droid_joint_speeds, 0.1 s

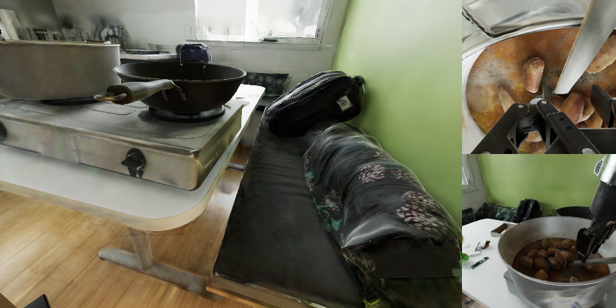R joints 5 -10 44 -140 -8 143 56, 357 365 256, 24 0 -97, 3 100 0, 49. Camera 259 -478 287, 71 50 -50, 60 -80 5

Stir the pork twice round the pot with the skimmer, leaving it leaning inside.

[-0.02, 0.05, 0.03, -0.03, -0.08, 0.06, 0.08, 0.53]
